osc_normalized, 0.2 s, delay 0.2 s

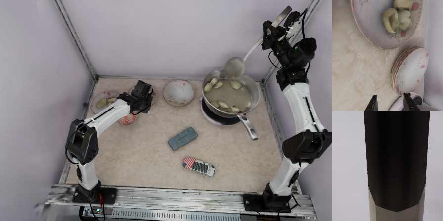R 576 -320 529, 86 40 31, 44 -90 -6, 9. L 453 175 146, 58 -17 -80, 77 -20 60, 27. Camera -127 42 965, 54 4 -84, 5 -100 -1

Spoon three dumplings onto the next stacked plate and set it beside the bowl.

[0.000, 0.000, 0.000, 0.000, 0.000, 0.000, 1.00, 0.013, -0.087, -0.007, 0.001, 0.001, -0.043, 0.43]
